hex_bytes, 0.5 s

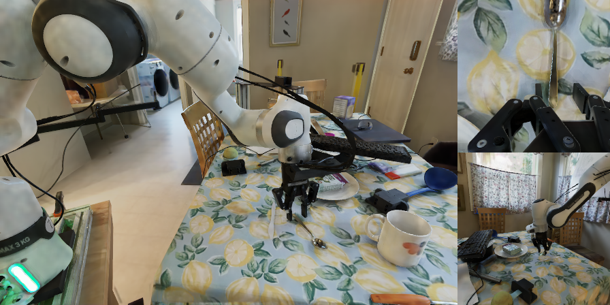R 175 463 511, 5 97 -23, -97 -1 -26, 45. Camera 482, -2 43 90, 100 6 0

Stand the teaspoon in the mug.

8048038048008008007C3
